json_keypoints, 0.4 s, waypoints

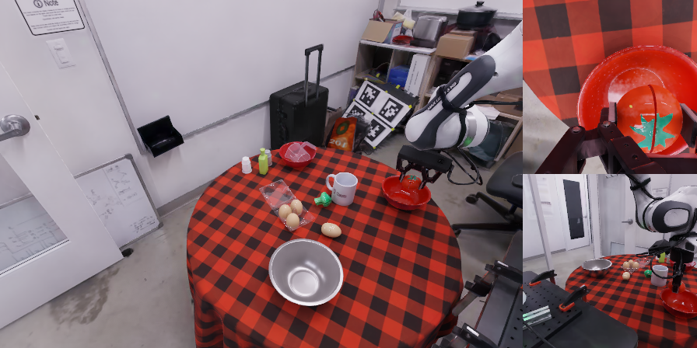R 482 -333 109, 3 0 -100, 99 13 3, 57. Camera 302 502 741, 59 -51 -63, -68 -73 -5
{"arm": {"points": [477.4, -332.8, 228.8, 443.6, -338.2, 107.5, 519.6, -328.2, 110.2]}}

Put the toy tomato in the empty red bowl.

{"arm": {"points": [486.2, -349.7, 216.8, 467.5, -352.7, 96.8, 504.6, -347.4, 96.8]}}
